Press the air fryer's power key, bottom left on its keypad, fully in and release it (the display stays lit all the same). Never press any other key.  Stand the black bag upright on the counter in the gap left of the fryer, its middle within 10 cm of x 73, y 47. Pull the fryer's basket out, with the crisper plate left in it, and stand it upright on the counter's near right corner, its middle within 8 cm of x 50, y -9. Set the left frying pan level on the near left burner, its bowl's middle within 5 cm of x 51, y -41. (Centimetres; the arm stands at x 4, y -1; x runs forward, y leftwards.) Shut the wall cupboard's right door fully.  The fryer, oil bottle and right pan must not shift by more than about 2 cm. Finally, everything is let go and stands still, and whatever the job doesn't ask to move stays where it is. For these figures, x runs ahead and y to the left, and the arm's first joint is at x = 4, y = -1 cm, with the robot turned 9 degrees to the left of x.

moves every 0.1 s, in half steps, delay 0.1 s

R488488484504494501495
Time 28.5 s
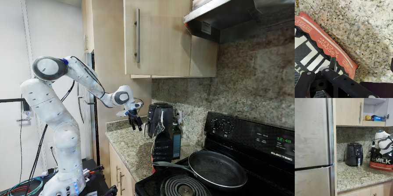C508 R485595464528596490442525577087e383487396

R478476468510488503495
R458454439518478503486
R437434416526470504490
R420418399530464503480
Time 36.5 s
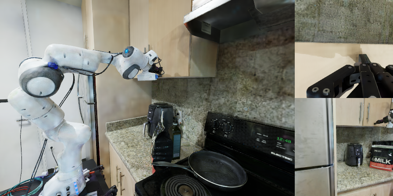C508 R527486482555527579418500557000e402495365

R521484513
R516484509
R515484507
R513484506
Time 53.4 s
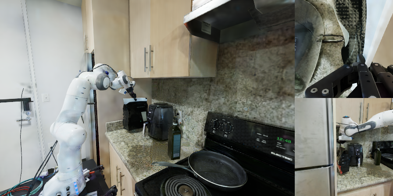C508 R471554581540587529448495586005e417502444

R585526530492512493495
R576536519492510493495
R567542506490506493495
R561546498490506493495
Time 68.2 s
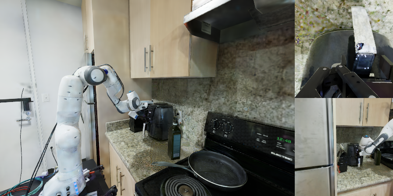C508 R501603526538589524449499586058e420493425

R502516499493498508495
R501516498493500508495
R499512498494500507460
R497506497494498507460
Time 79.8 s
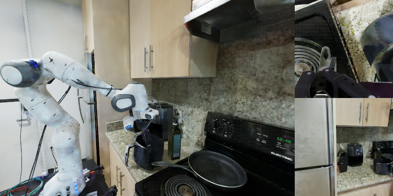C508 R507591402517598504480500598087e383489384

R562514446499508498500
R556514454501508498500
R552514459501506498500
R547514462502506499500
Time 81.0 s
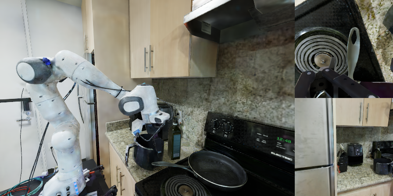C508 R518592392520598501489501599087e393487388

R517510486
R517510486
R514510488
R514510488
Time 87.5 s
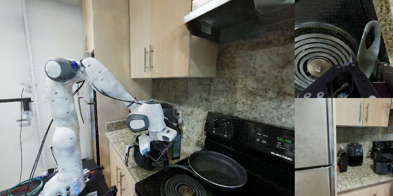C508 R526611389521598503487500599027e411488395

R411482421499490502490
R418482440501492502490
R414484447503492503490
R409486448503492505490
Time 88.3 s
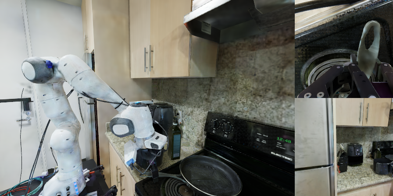C508 R510610371520598503480501598027e397487387

R416486454503492505490
R413486449503490505490
R423486456501492502490
R418486452501492502490
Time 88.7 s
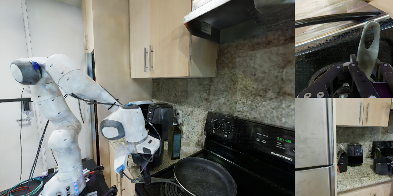C508 R501611363518598504476500597027e390488385

R418484452501492502490
R427484459501492502490
R430484460501492502490
R435486466501492502490
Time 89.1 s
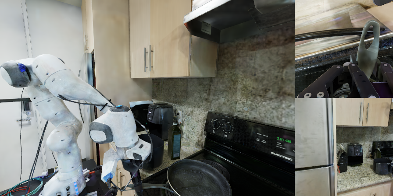C508 R493611356518598505473500596027e383489383

R440486470499494502490
R447486474499494502490
R456486480
R461490484
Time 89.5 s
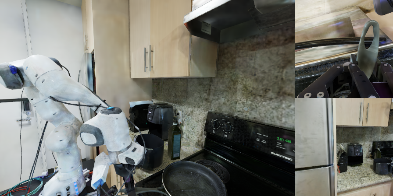C508 R488611352517598506470500596027e379490382

R464492487
R464496487
R463500485
R461502484
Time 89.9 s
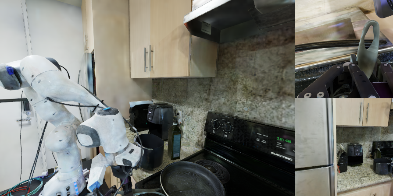C508 R487611351518598506470500595027e377491382

R461504484
R464504489
R469502493
R471502493
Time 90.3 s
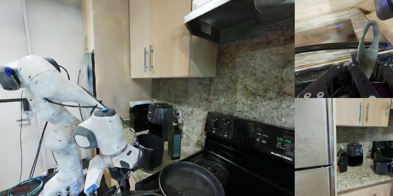C508 R486612349518598506469500595027e376491382

R471502493
R473502494
R472502496
R474500496
R479500500
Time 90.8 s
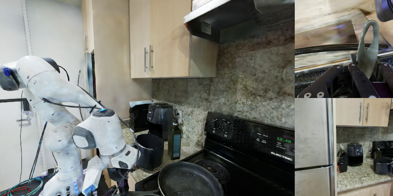C508 R484612348518598506469500595027e375491382

R485500502
R489498503
R491498503
R493500504
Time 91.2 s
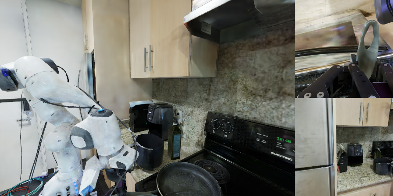C508 R482612348517598505469500595027e374492382

R496500505
R499500504
hold
hold
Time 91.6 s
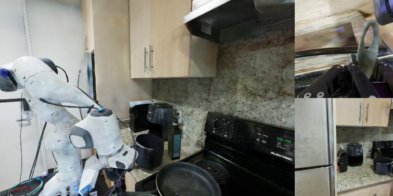C508 R482612348517598505469500595027e373492382

hold
R499500502499500502534
R501500502499500502534
R501500502500500500534
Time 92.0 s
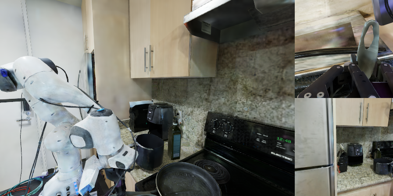C508 R481612349515599506469499595036e373492382

R507496496499500498525
R511494493499500498515
R511492493499500498506
R511492493
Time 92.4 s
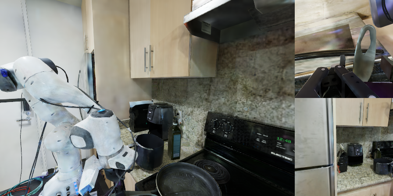C508 R481613350515599506469499595061e373492382

R511494493
R508496494
R507498496
R504500499
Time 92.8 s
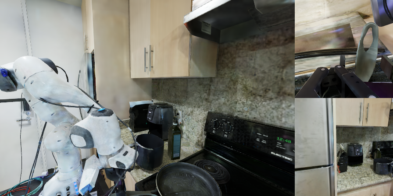C508 R481612349516599506469499595061e373492382

hold
hold
R504484501501500498506
R504466501501500498506
R502438501501500498514
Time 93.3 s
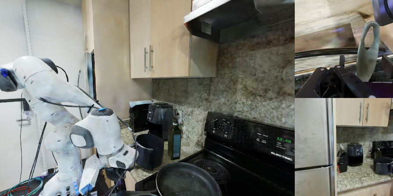C508 R483610348516599505469500595068e372492382

R495416503502500501509
R490398505504502501519
R486388506504502501510
R486416506504502501509
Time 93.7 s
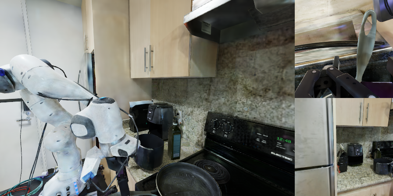C508 R484596348517598504468502595088e367494384

R483450507
R483480509505502504500
R483496509505502504500
R485500508505502506500
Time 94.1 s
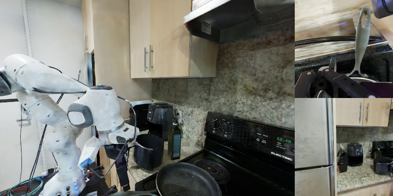C508 R484592348518598504469502595087e363495384

R485500508505502506500
R489498507
R494496505
R498496501
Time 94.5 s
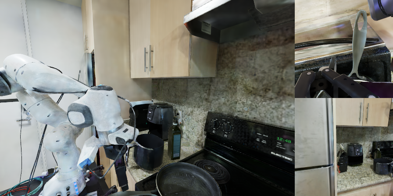C508 R482592349516599505469500595087e363495384

hold
hold
hold
hold
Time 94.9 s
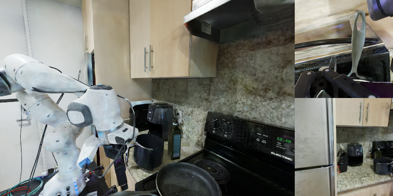C508 R482592349516599506469499595087e362496384

hold
hold
hold
hold
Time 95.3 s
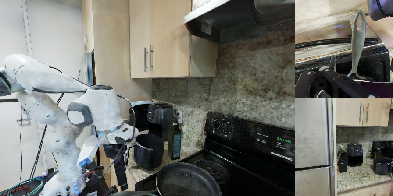C508 R482592349516599506469499595087e362496384

hold
hold
hold
hold
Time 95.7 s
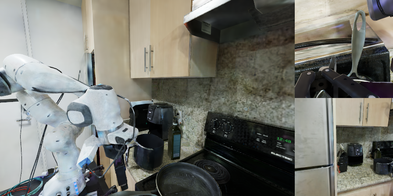C508 R482592349516599506469499595087e362496384

hold
hold
hold
hold
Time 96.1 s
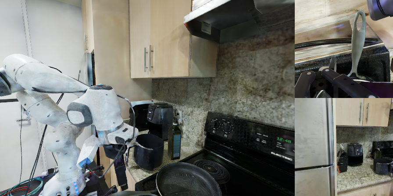C508 R482592349516599506469499595087e362496384

done
